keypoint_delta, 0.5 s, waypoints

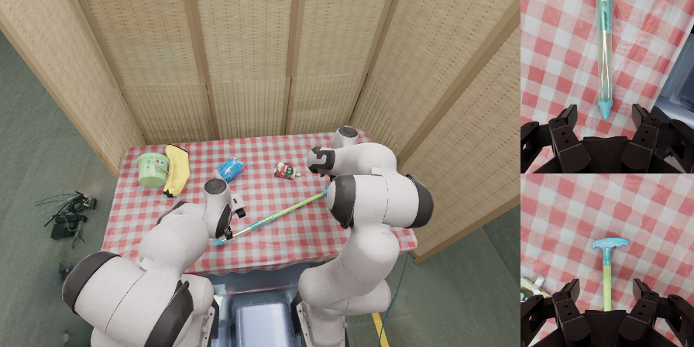R 328 1034 674, 0 100 0, 45 0 -90, 68. L -126 1037 441, -1 100 0, 45 0 -89, 68. Camera 1164, 2 82 57, 100 -2 0

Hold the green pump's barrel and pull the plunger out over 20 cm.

R500493500503501493499500502 L501491500503499496499500504
